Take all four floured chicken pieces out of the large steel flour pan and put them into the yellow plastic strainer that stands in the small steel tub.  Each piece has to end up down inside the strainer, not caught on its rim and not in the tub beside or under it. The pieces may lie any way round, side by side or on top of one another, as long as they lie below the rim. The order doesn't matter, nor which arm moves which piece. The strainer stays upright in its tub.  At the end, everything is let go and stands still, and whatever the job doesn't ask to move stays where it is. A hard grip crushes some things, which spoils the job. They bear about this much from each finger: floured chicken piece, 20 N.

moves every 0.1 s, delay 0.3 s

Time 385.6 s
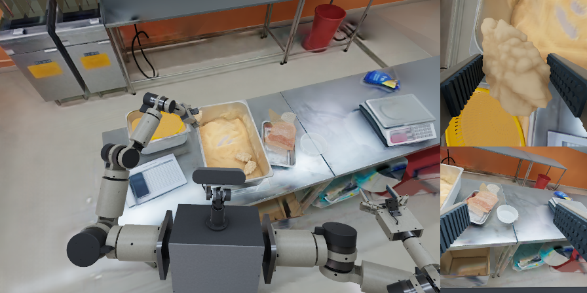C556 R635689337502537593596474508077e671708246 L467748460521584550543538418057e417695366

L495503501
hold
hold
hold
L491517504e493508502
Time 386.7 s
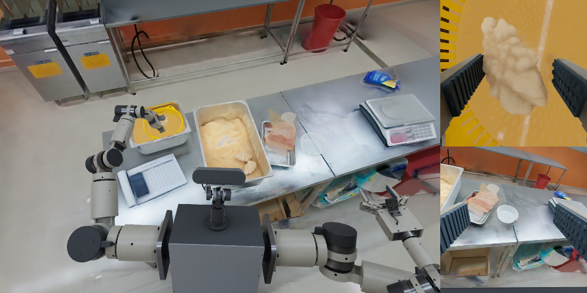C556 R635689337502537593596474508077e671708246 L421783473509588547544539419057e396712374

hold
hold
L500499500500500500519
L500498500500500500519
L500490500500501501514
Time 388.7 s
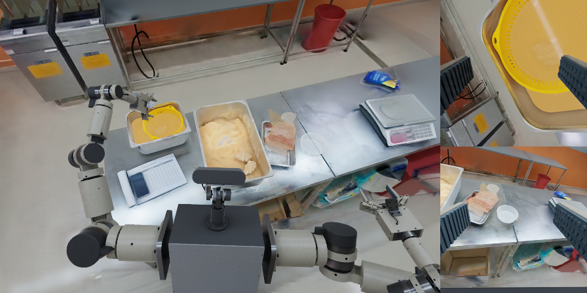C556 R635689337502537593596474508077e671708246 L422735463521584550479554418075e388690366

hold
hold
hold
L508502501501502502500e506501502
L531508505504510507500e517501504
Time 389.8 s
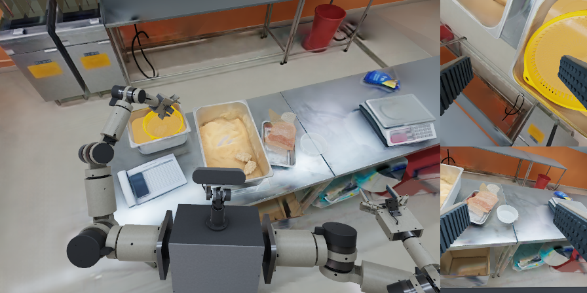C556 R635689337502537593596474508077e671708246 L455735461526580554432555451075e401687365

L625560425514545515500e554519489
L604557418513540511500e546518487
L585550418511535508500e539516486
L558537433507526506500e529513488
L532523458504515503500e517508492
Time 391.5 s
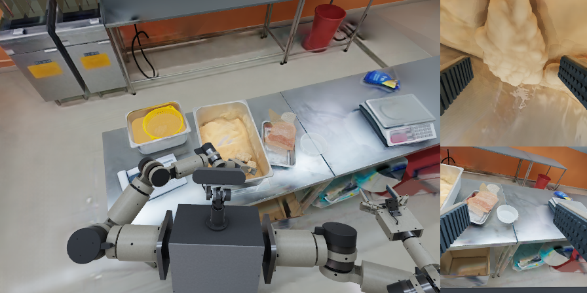C556 R635689337502537593596474508077e671708246 L549786408554574539426520565075e446710356

hold
L500500500500500501495
L500500500500500501495
L501500500500500500489
L500500500500500500489
L499500500500500500489
L499500501500500500489
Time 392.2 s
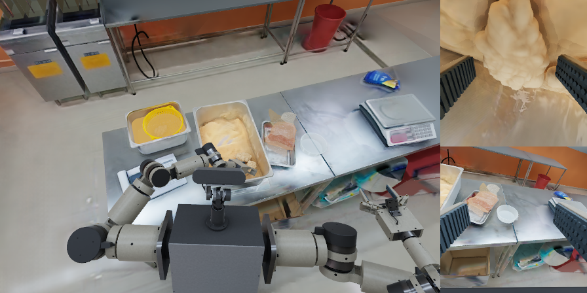C556 R635689337502537593596474508077e671708246 L549787408554574539426519565070e446712356

L500500501500500500489
L500500500500500500489
L500500500500500500489
L500500500500500500489
L500500500500500500489
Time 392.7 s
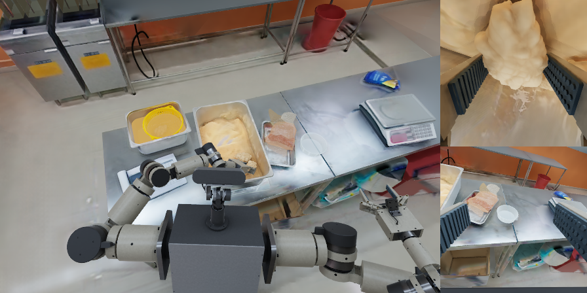C556 R635689337502537593596474508077e671708246 L549787408554574539426519565051e446713357

L500500500500500500495
L500500500500500500495
L495491498500499500495
L490481496500499500505
L480469500500498500500
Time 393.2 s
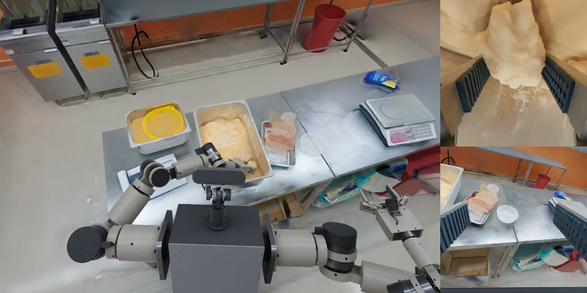C556 R635689337502537593596474508077e671708246 L549787408554574539426519565047e445711357

L472461503500496499500
L468460509500494499500
L467462512499493499500
L466465514499493499500
L465466517499493499500
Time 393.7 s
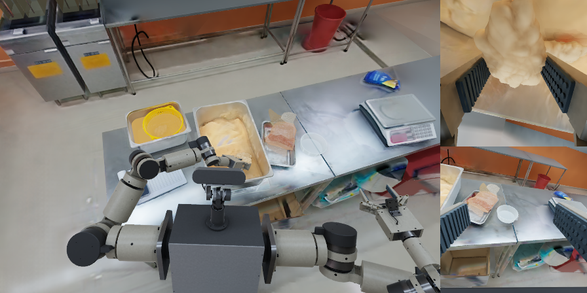C556 R635689337502537593596474508077e671708246 L539773408553574541423521561047e437697358

L480481510500496499500
L497496502
hold
hold
L491496511499498500500e495501503
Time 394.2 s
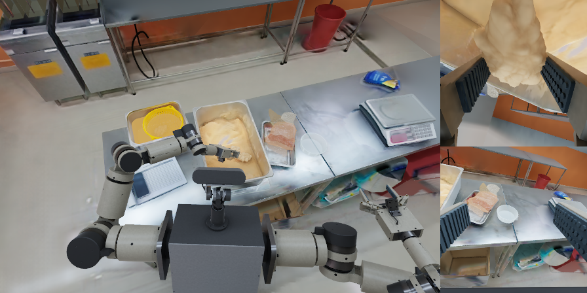C556 R635689337502537593596474508077e671708246 L525759415549574545418523552047e425685358

L467486538498492500500e483503509
L435478566497486499500e468506515
L404478579494481498500e455510518
L381485577491479497500e448514517
L373494564491481497500e447517513
L380502545491483497500e452519509
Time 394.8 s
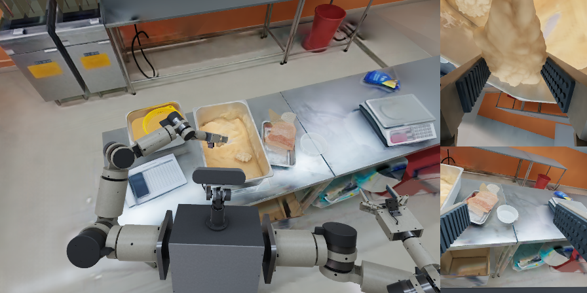C556 R635689337502537593596474508077e671708246 L504752436542576549411525538047e415687362

L399506528492487497500e461517505
L438505513495492498500e476510502
L478502504499497499500e491504500
L496501501
hold
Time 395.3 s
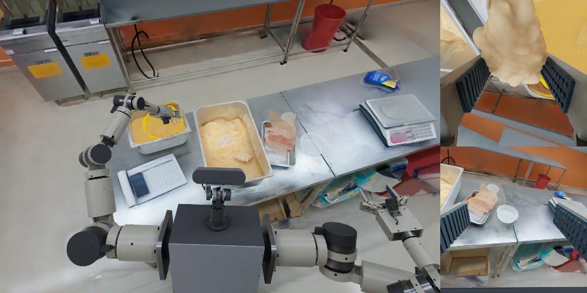C556 R635689337502537593596474508077e671708246 L445751463531583547406533505047e392695369

hold
hold
L497520505498500500500e502513505
L488566513496500500500e504540513
L480599513495500501500e502558514
L483583505495500502500e503548509
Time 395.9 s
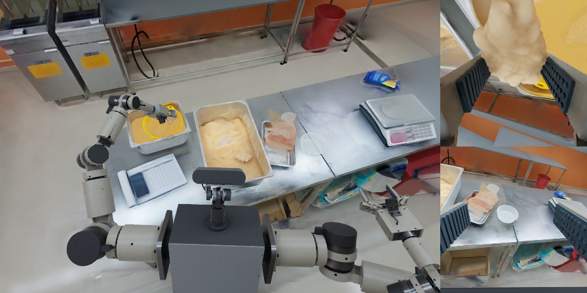C556 R635689337502537593596474508077e671708246 L441753464531583547406533503047e390698369

L492538500e502521503
L498507499
hold
hold
hold
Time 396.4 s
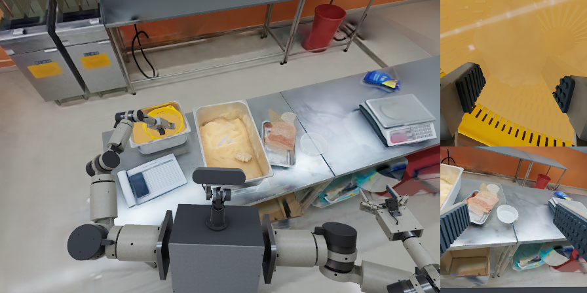C556 R635689337502537593596474508077e671708246 L435785468529586542405532501047e392716374

hold
L500499500500500500529
L500498500500500500529
L498490496500501500520
L496483492
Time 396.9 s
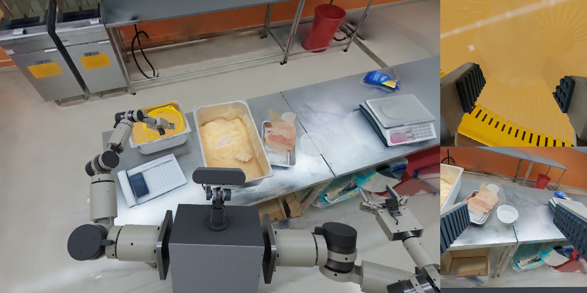C556 R635689337502537593596474508077e671708246 L435785468529586542405531501051e391715374

L495471486498505502500
L494461480497509503500
L496458479497511503500
L498459477496513504500
L500477488498508503500
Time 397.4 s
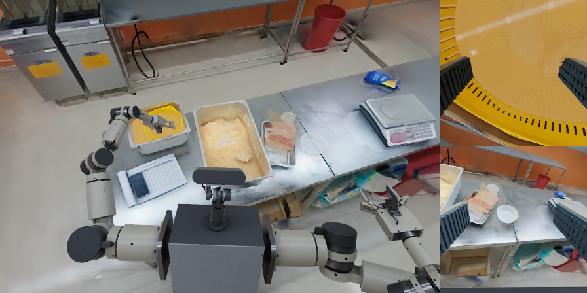C556 R635689337502537593596474508077e671708246 L433775463530588538405530506076e388709372

L500495499
hold
hold
hold
L515496496501505501500e505496499
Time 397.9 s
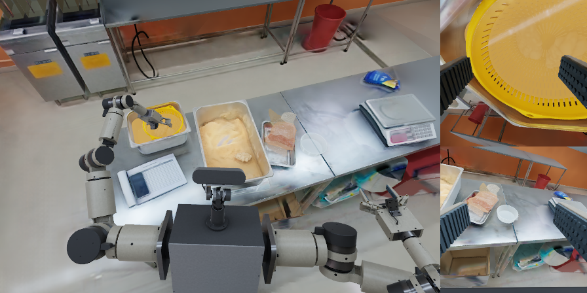C556 R635689337502537593596474508077e671708246 L432763456530590530405526518076e392703371

L552488486504517503500e520488498
L592481470507531506500e539481496
L618481448509541510500e555477491
L623488428510547512500e562477484
L613499416509548513500e563480478
L591510415507543514500e559486476
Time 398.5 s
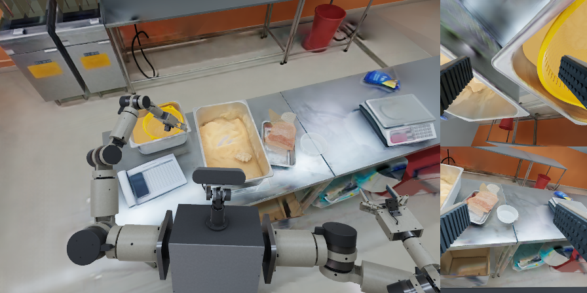C556 R635689337502537593596474508077e671708246 L461757445534591526416517552076e403698369

L563516427505533512500e545492478
L533513455503520507500e524495486
L511505483502508503500e508497495
L502501497
hold
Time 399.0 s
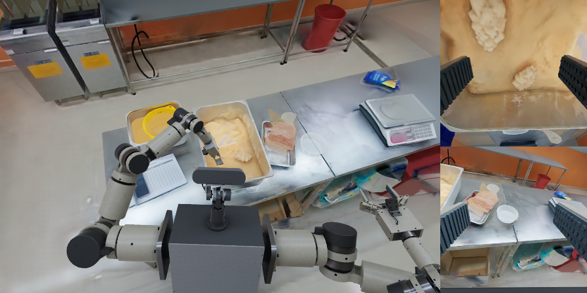C556 R635689337502537593596474508077e671708246 L508760404529595514474494596076e430690359

hold
hold
L500514500497499502500e507512503
L502545495493499506500e523537505
L505565486492500508500e531552503
L506551484494500506500e525543499
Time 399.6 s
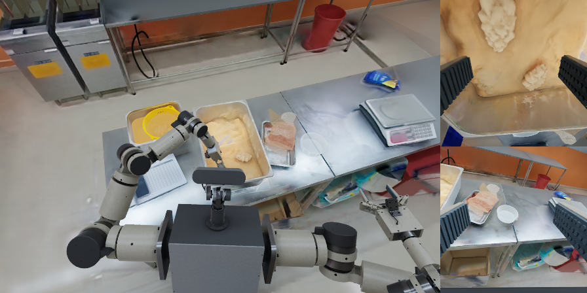C556 R635689337502537593596474508077e671708246 L509762402527595513477493597076e433691357

L504521491497500502500e512519498
L501504498
hold
hold
hold
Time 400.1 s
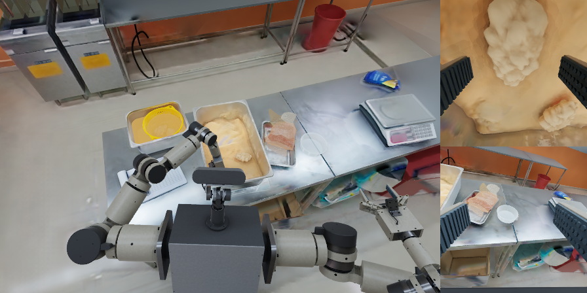C556 R635689337502537593596474508077e671708246 L511782397518598505477500597076e443708358

L501507500e503506500
L502519500e502511501
L503521499e502509501
L501511499e502504500
L500503500
hold
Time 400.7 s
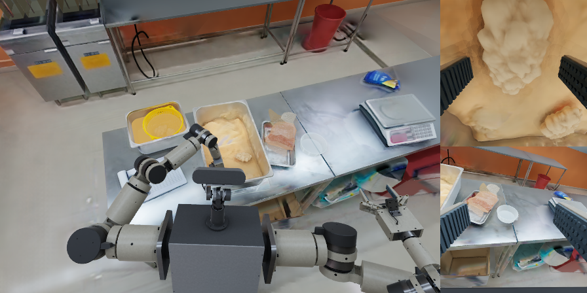C556 R635689337502537593596474508077e671708246 L511787397518598505477500597076e443710359

hold
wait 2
L500500500499500500495
L500500500499500500495
L500500500500500500489
L500500499500500500489
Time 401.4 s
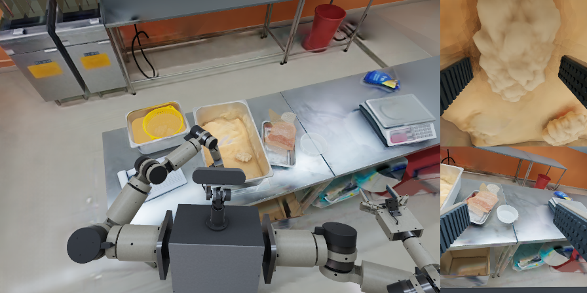C556 R635689337502537593596474508077e671708246 L512789397518598504477500597075e443711359

L500500500500500500489
L499499500500500500489
L500500500500500500489
L500500500500500500489
L500500500500500500489
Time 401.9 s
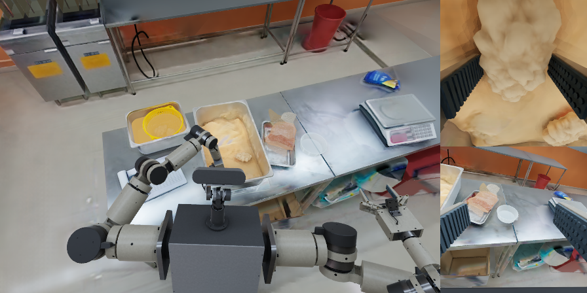C556 R635689337502537593596474508077e671708246 L512789397518598504477500597059e443711359

L500500500500500500489
L500500500500500500489
L500500500500500500495
L500500500500500500495
L499489501500500499495
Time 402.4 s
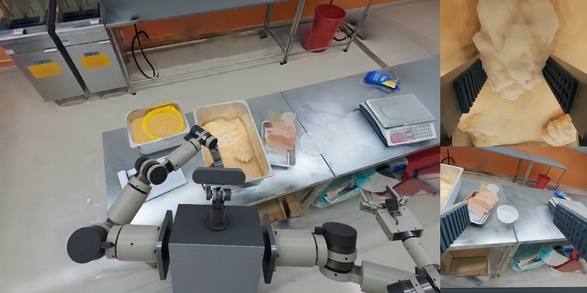C556 R635689337502537593596474508077e671708246 L512789397518598504477500597049e443711359

L497478501501500499505
L496465508504499496500
L496456515506498494500
L497456522507497493500
L499459529509496491500
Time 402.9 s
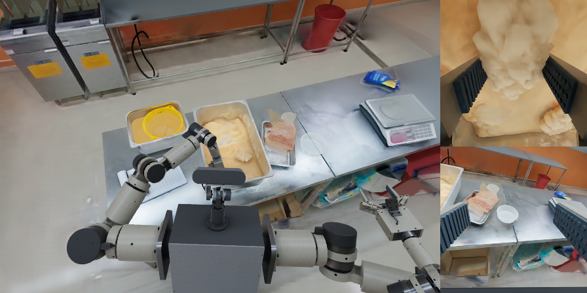C556 R635689337502537593596474508077e671708246 L511782398520598506477499597049e440706359

L500465535509496490500
L501469538509497491500
L500483522505498495500
L500496505
hold
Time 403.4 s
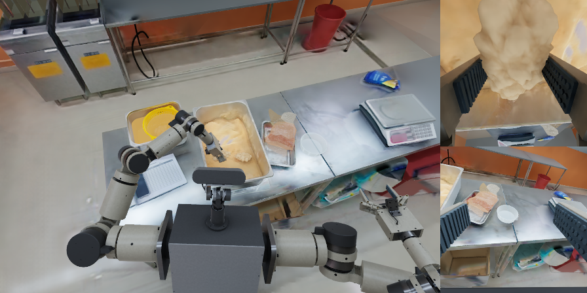C556 R635689337502537593596474508077e671708246 L511760413535591522470489595049e429694361

hold
L489495519502496498500e493500503
L457482566506484494500e476503510
L411471611511471491500e459507516
L366468630514464491500e446511518
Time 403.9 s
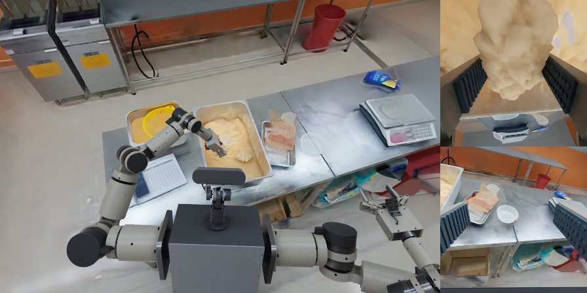C556 R635689337502537593596474508077e671708246 L510757418538589525467487594049e426694362

L416484571508479496500e470507509
L409490556507480497500e470508506
L368486570510472497500e458512507
L396493545507479499500e469510504
L460498515502492500500e488504501
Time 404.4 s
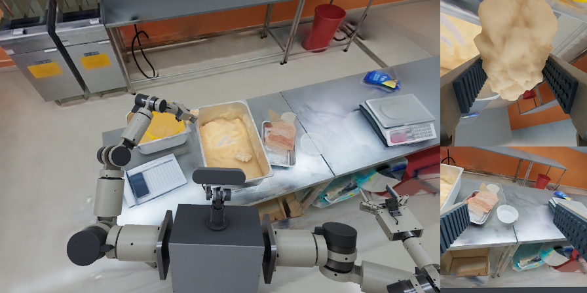C556 R635689337502537593596474508077e671708246 L464745468529577557427479565049e409697369

L494500502
hold
hold
hold
hold
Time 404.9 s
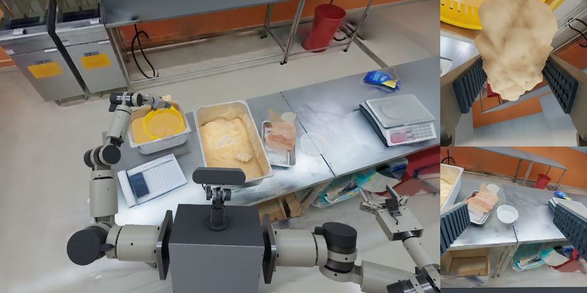C556 R635689337502537593596474508077e671708246 L432742484515572568414476545050e398700371

L499541497495500501500e496513504
L497617485486500502500e495540510
L496630477484500502500e494546510
L499564485492500501500e498523504
L500513496
L500500500
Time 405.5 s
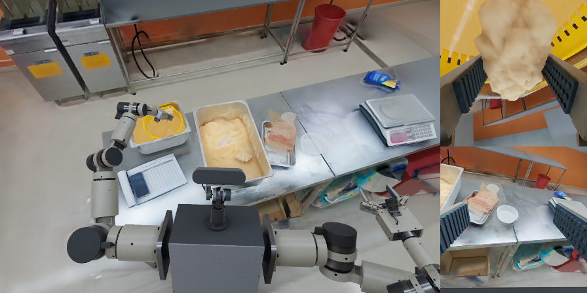C556 R635689337502537593596474508077e671708246 L431772480514580558414480548050e397708373

hold
hold
hold
L500500500500500500526
L500498500500500500526
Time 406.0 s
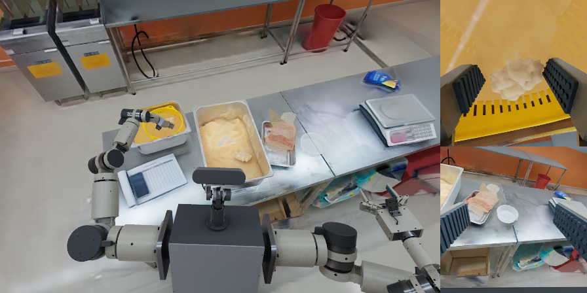C556 R635689337502537593596474508077e671708246 L431781478513582555414481548050e397713374

L500488496499500500519
L501478493
L505464485499500500500
L509453478498500501500
L513452474498500501500
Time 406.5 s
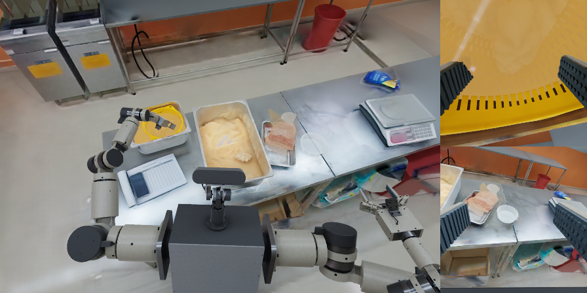C556 R635689337502537593596474508077e671708246 L431778477513583554415482549075e396709373

L517454471498500501500
L519457469497500501500
L520460468497501502500
L522461467497501502500
L523462466497500501500
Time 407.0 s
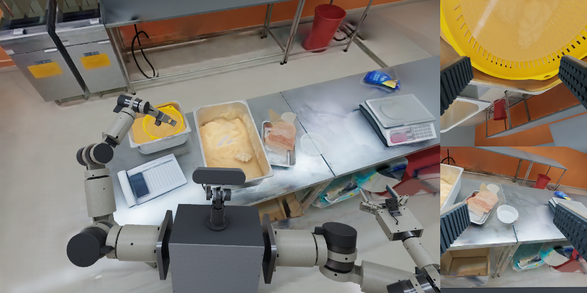C556 R635689337502537593596474508077e671708246 L437755462511586550415482549075e396690367

L524463465497500501500
L525465465497500501500
L514480481
L503495498
hold
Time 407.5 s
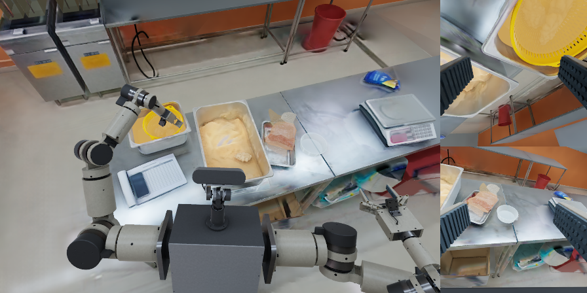C556 R635689337502537593596474508077e671708246 L449735443509589544416483551075e402677359

hold
hold
L508505501500502500500e501502502
L529519505501509498500e507511508
L555537509501517495500e513524516
L576552506501522493500e521536521
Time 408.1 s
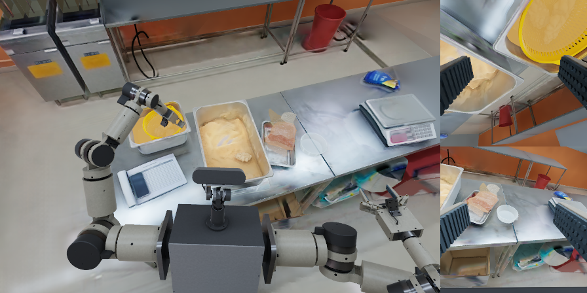C556 R635689337502537593596474508077e671708246 L452732440509590544416483551075e405676358

L592561499501524490500e526545521
L600563490502524487500e528552519
L600560481503522485500e528556514
L596554473503519484500e529556508
L582544471502514485500e527552502
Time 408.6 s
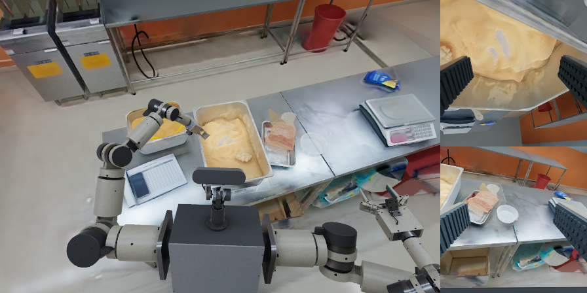C556 R635689337502537593596474508077e671708246 L491756441537584538439491579075e415693365

L567534473502509487500e524545498
L548524478502505490500e517534496
L526513486500503494500e510519497
L510505495e505507498
L501501499
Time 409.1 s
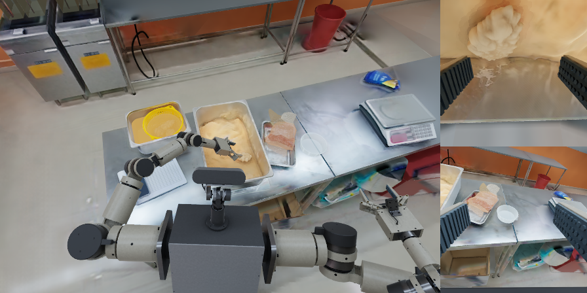C556 R635689337502537593596474508077e671708246 L535779428568568529461500592075e428718368

L500500500
hold
hold
hold
hold
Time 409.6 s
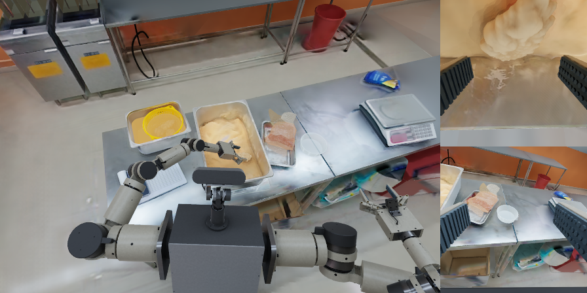C556 R635689337502537593596474508077e671708246 L540782425571565527463501593075e430723367

L502506501e505506498
L508516503e516519492
L514521502501501501500e525529487
L513515498e520523488
L506505498e506510495
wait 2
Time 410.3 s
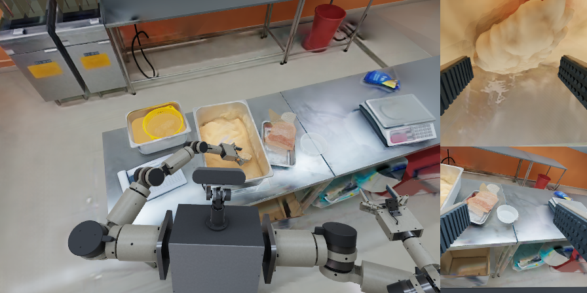C556 R635689337502537593596474508077e671708246 L543788426571565527464500593075e436730364

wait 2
L500500500501500499495
L500500500501500499495
L500500500500500500489
L500500500500500500489
L500500499500500500489
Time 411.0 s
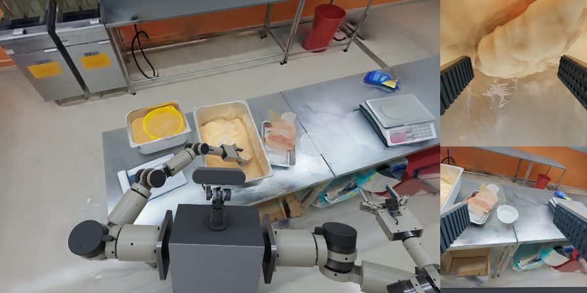C556 R635689337502537593596474508077e671708246 L544788426571565528464500593073e438731363

L500500500500500500489
L500500500500500500489
L500500500500500500489
L500500500500500500495
L500500500500500500495
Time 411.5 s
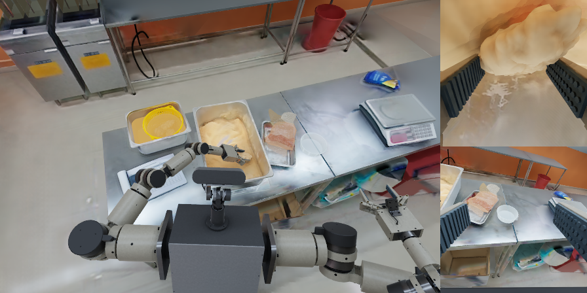C556 R635689337502537593596474508077e671708246 L544788426571565527464500593058e437731363

L492492497500500500495
L484484496500499500505
L473472497498497500500
L463465499498496501500
L460462504498495502500
